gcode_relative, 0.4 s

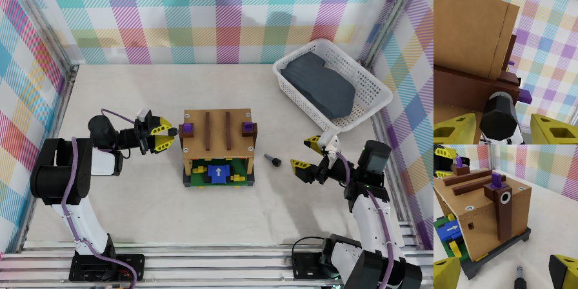R 261 -227 190, 59 78 -21, 80 -60 1, 68. L 340 136 175, 17 -99 1, 28 5 96, 42. Camera -159 -6 967, 50 1 -87, -1 -100 -1

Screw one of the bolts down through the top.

T1 G91 G1 X0.0 Y0.0 Z0.0 A0.0 B0.0 C0.0 S69.2
T2 G91 G1 X0.0 Y0.1 Z1.9 A0.0 B-0.4 C0.0 S26.0
